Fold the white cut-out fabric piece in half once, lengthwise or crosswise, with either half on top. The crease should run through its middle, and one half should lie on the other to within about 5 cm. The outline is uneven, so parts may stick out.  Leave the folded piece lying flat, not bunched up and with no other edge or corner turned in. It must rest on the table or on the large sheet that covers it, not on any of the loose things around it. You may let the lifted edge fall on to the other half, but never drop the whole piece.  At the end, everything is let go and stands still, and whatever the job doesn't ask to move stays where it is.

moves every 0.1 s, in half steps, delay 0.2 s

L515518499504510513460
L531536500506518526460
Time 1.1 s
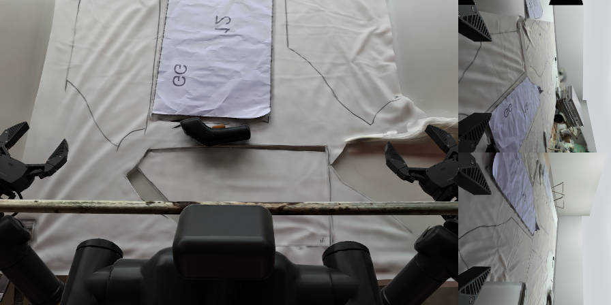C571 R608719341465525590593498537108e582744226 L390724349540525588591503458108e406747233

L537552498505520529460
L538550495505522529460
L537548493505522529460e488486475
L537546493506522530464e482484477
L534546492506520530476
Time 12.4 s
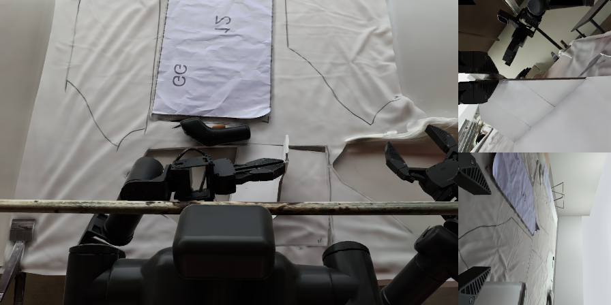C571 R608719341465525590593498537108e582744226 L537730320597515517478564573010e420751269

L517502503501504511500
L516506501499504512500
L516502501500506509500e503480543
L514502502502504508500e495478540
L512504501502502508500
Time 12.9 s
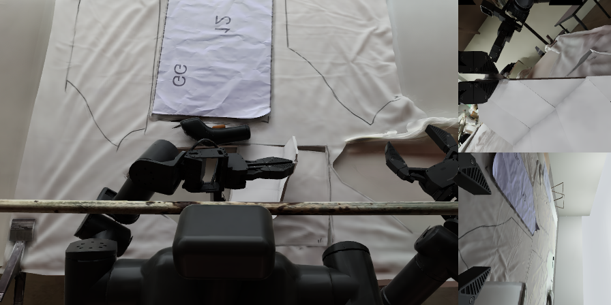C571 R608719341465525590593498537108e582744226 L542732320596527512474562574010e423747282

L512504501499502507500
L512502501499504507500
L512502501501504506500e501478533
L509500500e493482526
hold
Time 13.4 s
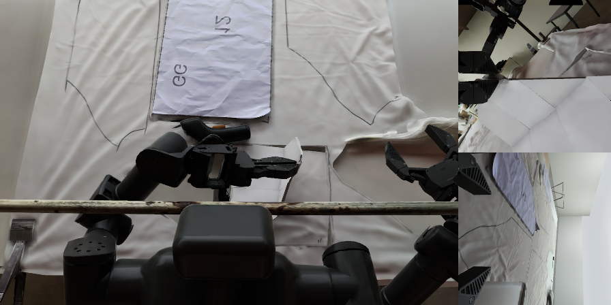C571 R608719341465525590593498537108e582744226 L545733320594533509471561574010e424743289

hold
L501496502
L501496502
hold
hold
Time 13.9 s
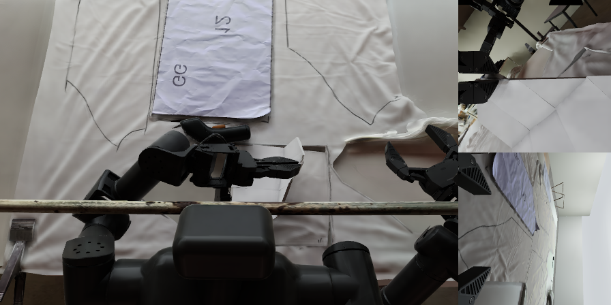C571 R608719341465525590593498537108e582744226 L545733320594534509471560575010e423742292

hold
L500500500500500500525
L500500500500500500525
L500500500500500500519
L500500500500500500508
hold
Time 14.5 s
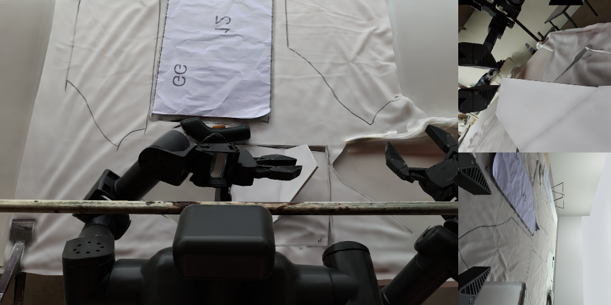C571 R608719341465525590593498537108e582744226 L545733321594534509471560575030e423741292

hold
hold
hold
L470502506496492497540
L441504511495486494540
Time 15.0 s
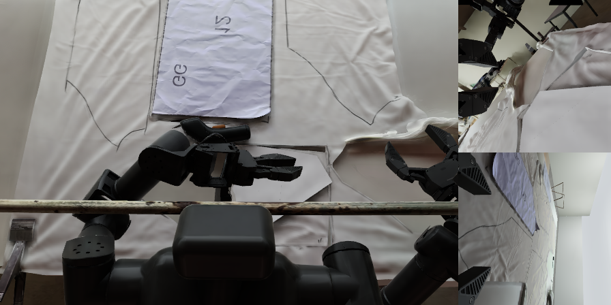C571 R608719341465525590593498537108e582744226 L545733321594534509471560575035e422742291

L429508510492482493540
L429508510491482491540
L428506508493482490534
L428508513494480492523
L431508509491482491511
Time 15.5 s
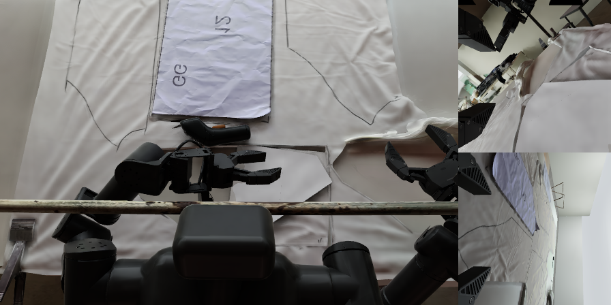C571 R608719341465525590593498537108e582744226 L530734324594529519466566567091e410744279

L429508510491482491500
L427508511494482492500
L427510511494482492500
L428510513492480493500
L434510510492482493500
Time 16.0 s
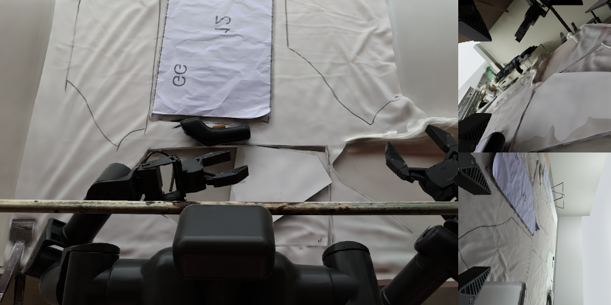C571 R608719341465525590593498537108e582744226 L512735327592522533462573557109e396742261

L458506505496490495500
L464508504495492498500
L466504503496490495500
L466504503496490497500
L474504502496494497500e487486473
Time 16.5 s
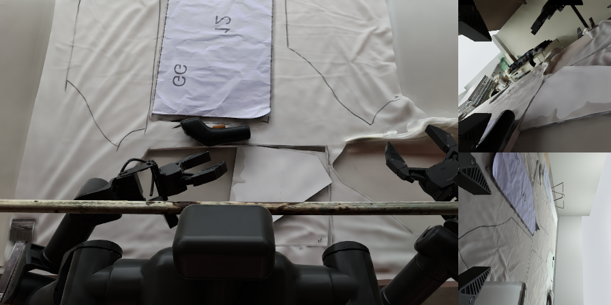C571 R608719341465525590593498537108e582744226 L499736330588519543460578548109e389738247

L479502503498496496500
L483504502497496499500
L485506501497496499500
L487504500
L489502501497496499500
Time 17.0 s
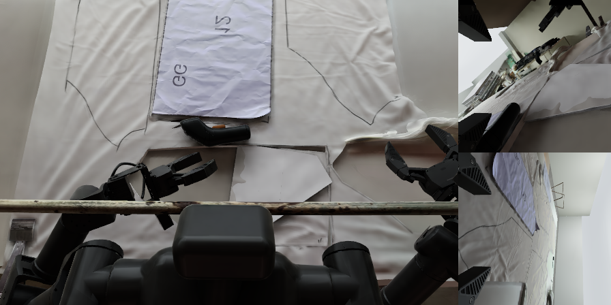C571 R608719341465525590593498537108e582744226 L493737331587518547460580545109e387736241

L487502502
L489502501499496498500
L493502499
hold
hold
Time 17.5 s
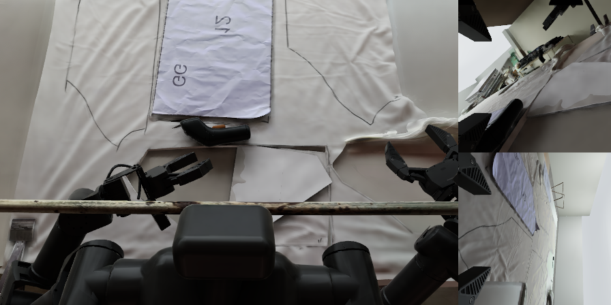C571 R608719341465525590593498537108e582744226 L490737331585517549459581543109e387735238

hold
hold
hold
hold
hold
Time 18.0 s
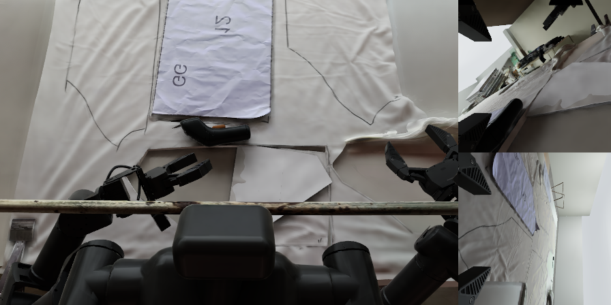C571 R608719341465525590593498537108e582744226 L490737331585517549459581543109e387735237

hold
hold
hold
hold
hold
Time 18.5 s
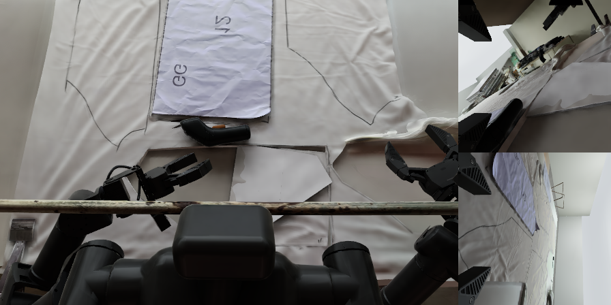C571 R608719341465525590593498537108e582744226 L490737331585517549459581543109e387735237

hold
hold
hold
hold
